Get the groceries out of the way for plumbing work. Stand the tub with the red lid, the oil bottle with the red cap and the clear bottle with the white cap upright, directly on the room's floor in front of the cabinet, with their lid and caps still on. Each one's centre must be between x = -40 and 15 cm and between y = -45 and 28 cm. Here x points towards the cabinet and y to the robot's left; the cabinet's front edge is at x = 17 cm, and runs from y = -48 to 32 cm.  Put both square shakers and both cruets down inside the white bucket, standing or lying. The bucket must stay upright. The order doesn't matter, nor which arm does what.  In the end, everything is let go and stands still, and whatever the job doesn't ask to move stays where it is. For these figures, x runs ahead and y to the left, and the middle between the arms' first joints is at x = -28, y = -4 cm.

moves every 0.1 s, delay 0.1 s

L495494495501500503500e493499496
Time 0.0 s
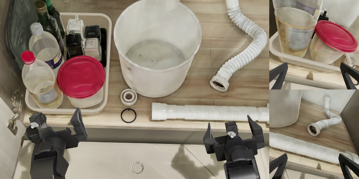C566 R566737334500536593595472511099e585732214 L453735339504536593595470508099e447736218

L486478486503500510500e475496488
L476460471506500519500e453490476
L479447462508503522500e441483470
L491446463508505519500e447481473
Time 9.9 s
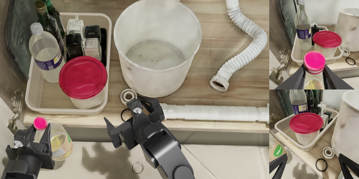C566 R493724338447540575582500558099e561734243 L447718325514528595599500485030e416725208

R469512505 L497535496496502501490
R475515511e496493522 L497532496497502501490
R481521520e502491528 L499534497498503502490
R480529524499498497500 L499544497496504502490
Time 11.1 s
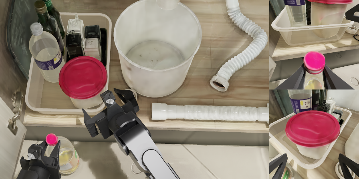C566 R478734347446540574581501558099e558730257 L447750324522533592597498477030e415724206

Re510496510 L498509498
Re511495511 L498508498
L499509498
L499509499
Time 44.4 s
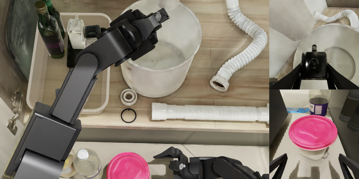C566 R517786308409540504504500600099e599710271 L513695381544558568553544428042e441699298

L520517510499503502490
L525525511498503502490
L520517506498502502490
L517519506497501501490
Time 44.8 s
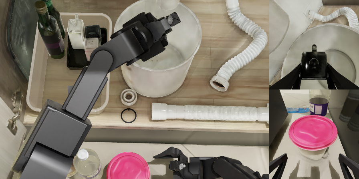C566 R517786308409540504504500600099e599710271 L520703383546560565550544425042e446698299

L517520511498500500490
L520527512497500500490
L520531511494499498490
L515531513493496497490
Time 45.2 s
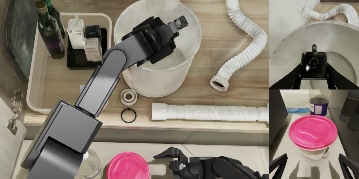C566 R517786308409540504504500600099e599710271 L526713387547562563551540423042e451697300

L508520512495496499490
L503517512493494497490
L500516516491491493490
L498516517491490492490
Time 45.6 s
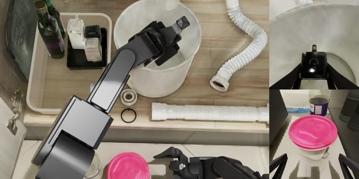C566 R517786308409540504504500600099e599710271 L528724391544566560558530424042e457695302

L497516514492491493490
L498515510494493494490e507486508
L500512508496495496490e506484509
L499514505
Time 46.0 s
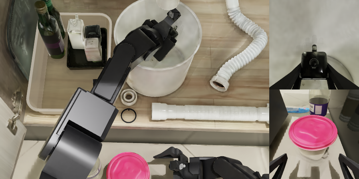C566 R517786308409540504504500600099e599710271 L527729397545567559570515430042e461691304

L500517503
L500515499497500501514
L499514496496500502514
L499512496498500502513
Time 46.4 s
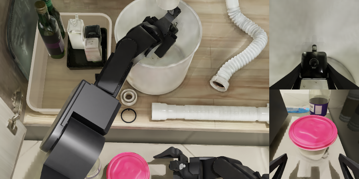C566 R517786308409540504504500600099e599710271 L527730399545567560571515431046e463686307

L499512496
L500512495
L500512495
L500512495
L497503490498502503500
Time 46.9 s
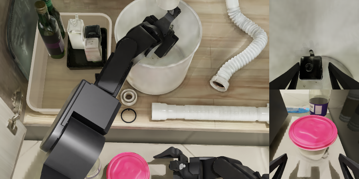C566 R517786308409540504504500600099e599710271 L527730399544567560571515431054e462687306

L495494485498503505500
L497485483502508509500
L498477487505512512500
L499470490507513514500
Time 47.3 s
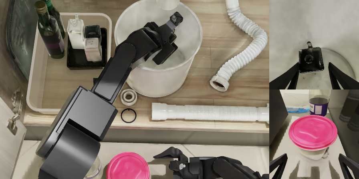C566 R517786308409540504504500600099e599710271 L525732392540575553563520425054e460690305

L501465492507513514500
L496449490507510510500
L489436488507506507500
L481428486510498497500
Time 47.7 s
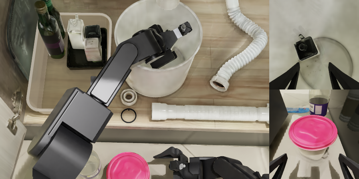C566 R517786308409540504504500600099e599710271 L523726385530582549546532417054e455691304

L475432484511491490500
L474452479510489487500e470528477
L473465479509487486500
L473470484508487487500
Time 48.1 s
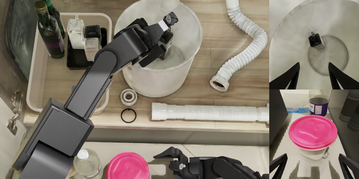C566 R517786308409540504504500600099e599710271 L512709379530575559561533428054e445698299

L474471488508486486500
L474473495507485487500
L472476498507485488500
L471478503506484488500
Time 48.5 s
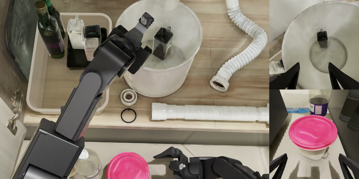C566 R517786308409540504504500600099e599710271 L503705376529568568580522444054e441707291

L472480504505484488500
L473480506505484488500
L478480506505486489500
L487481504504491492500
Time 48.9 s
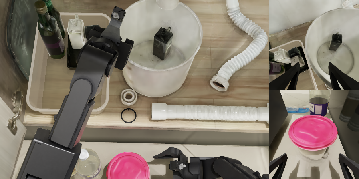C566 R517786308409540504504500600099e599710271 L491703378521563575593511465054e441712286

L489482502504493494500
L487483502504494496500
L488484501504495496500
L489483501504495497500
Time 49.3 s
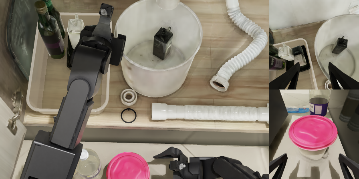C566 R517786308409540504504500600099e599710271 L487702380518562577596505474054e443713285

L490483501504495497500
L492483501505496497500
L491484501505496497500e496498501
L491484501504496497500e496498501
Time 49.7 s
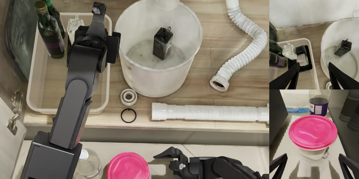C566 R517786308409540504504500600099e599710271 L484702381514561578598502480054e443713285

L493484500504498499500
L494484500504499500500
L495484500504499499500
L495484500504500499500
L495484500504500500500
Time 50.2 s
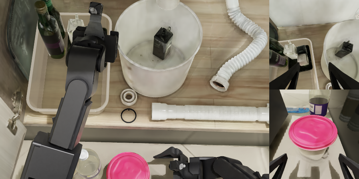C566 R517786308409540504504500600099e599710271 L483702381513560579599501483054e443713285

L495484500504499500500
L496487500503499500500
L498491501
L498495501
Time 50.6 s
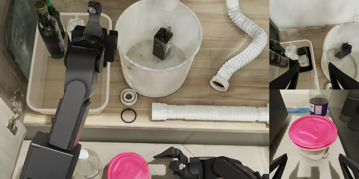C566 R517786308409540504504500600099e599710271 L482699380514559580598501483054e442713284

L498497501
L499497500
L500497500
L500498501
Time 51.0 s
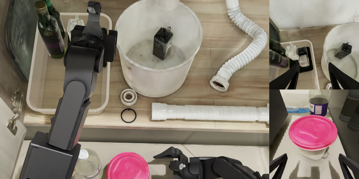C566 R517786308409540504504500600099e599710271 L482699380514558580598501483054e442713284

hold
hold
L498501503e500498502
L494508510497498501500e501495506
L488517518493495503500e502491511
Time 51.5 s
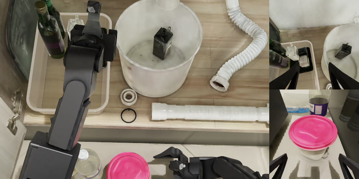C566 R517786308409540504504500600099e599710271 L482699381513558580599501483054e442712285

L481527526489492504500e504486516
L480535528486491504500e506483518
L477539527485490505500e507481520
L480541523484490505500e509480520
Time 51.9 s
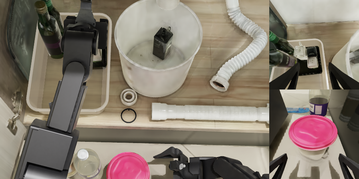C566 R517786308409540504504500600099e599710271 L473706391500567574600506494054e443707291

L481540518484491505500e509480519
L482537513485492505500e509480517
L485532508486493504500e508482515
L490526504489495503500e507486511
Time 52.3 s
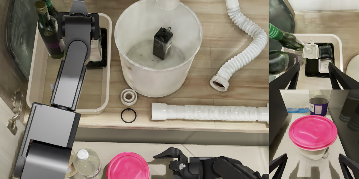C566 R517786308409540504504500600099e599710271 L463717398485578560599514506054e445700298

L497518502493497502500e506491507
L502511500496499501500e505496503
L506507499
L508504499
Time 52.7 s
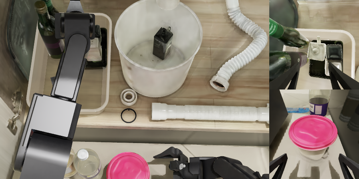C566 R517786308409540504504500600099e599710271 L460722399480582553598518509054e446696300

L507503499
L507503500
L505503500
L503502499
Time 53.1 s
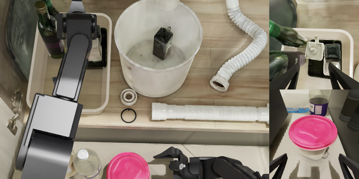C566 R517786308409540504504500600099e599710271 L461723399480583553598518509054e446696300

hold
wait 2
L498508505
L497515510
L495523511
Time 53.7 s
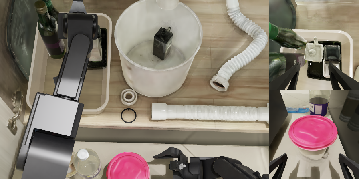C566 R517786308409540504504500600099e599710271 L461724401480582554598518509054e447695301

L495526511497499498500
L496524508497498498500
L497521505497499499500
L500516502
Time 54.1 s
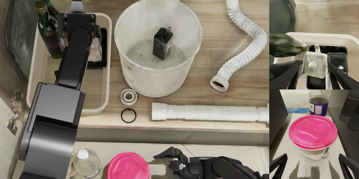C566 R517786308409540504504500600099e599710271 L459731406479581554598519509054e449690304

L499512501498499498500
L500506500499499498460
L501503499498500499460
L502501500499500499460
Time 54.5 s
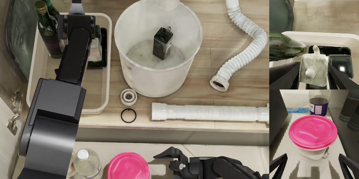C566 R517786308409540504504500600099e599710271 L458734407479582553598519509046e450687306

L502501500500500499460
L502501499500500499460
L501493498
L499485498
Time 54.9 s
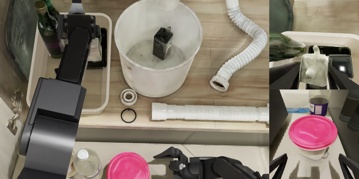C566 R517786308409540504504500600099e599710271 L458734406479583552598519509046e450688306

L496468499504502500490
L492459497506504501490
L488454495510506502490
L489453493510507502490
